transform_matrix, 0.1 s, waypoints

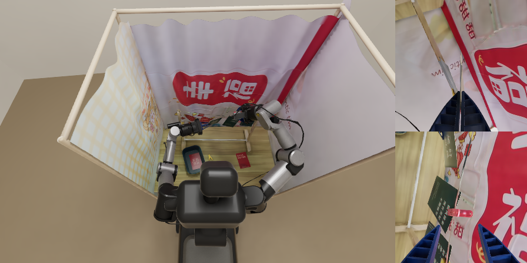R 535 -220 491, 49 32 -81, 81 17 55, 49. L 558 -26 334, 35 -92 -19, 90 28 33, 2. Camera -108 45 1456, 47 1 -88, -1 -100 -2
right matrix: -0.317 0.814 0.486 0.535 0.933 0.174 0.317 -0.220 0.173 0.554 -0.815 0.491; gripper: 0.049
left matrix: 0.244 0.904 0.351 0.558 0.290 0.277 -0.916 -0.026 -0.925 0.326 -0.194 0.334; gripper: 0.002

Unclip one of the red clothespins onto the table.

right matrix: -0.316 0.815 0.486 0.535 0.933 0.174 0.316 -0.220 0.173 0.553 -0.815 0.491; gripper: 0.050
left matrix: 0.276 0.921 0.273 0.540 0.385 0.154 -0.910 -0.028 -0.880 0.357 -0.312 0.316; gripper: 0.000
